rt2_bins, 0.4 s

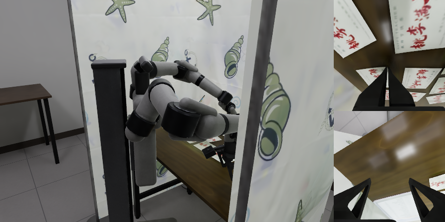R 342 -214 79, -2 -1 -100, 2 100 -2, 89. L 526 191 21, 2 7 -100, -98 -19 -3, 3. Base. Camera -24 -947 616, 15 93 -34, 99 -16 0

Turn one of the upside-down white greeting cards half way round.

0 128 128 128 128 128 128 3 129 126 122 128 128 127 250 128 128 128
